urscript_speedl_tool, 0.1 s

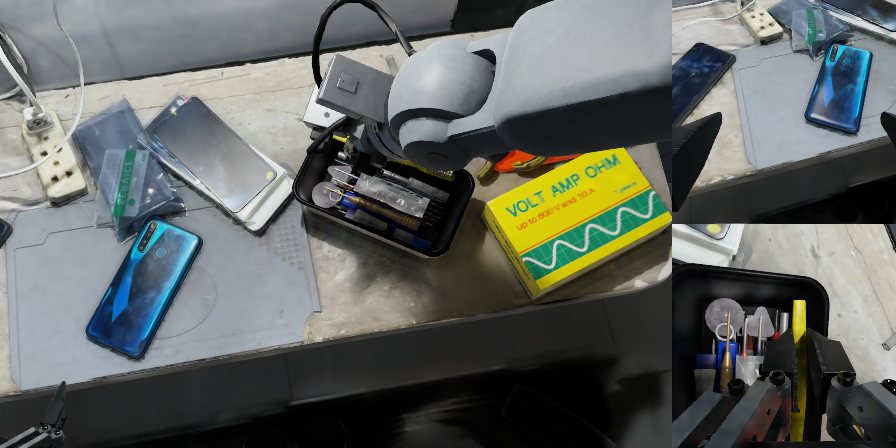R 18 871 416, -24 91 33, 34 -24 91, 11. L -311 808 132, 6 58 81, 100 1 -9, 98. Camera 956, 0 94 34, 100 0 0

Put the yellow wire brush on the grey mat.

speedl(in_tool([0.045, -0.083, -0.009, 0.12, 0.07, -0.29]), a=5) # right
rq_move(255) # right
speedl(in_tool([0.000, 0.000, 0.000, 0.00, 0.00, 0.00]), a=5) # left
rq_move(0) # left
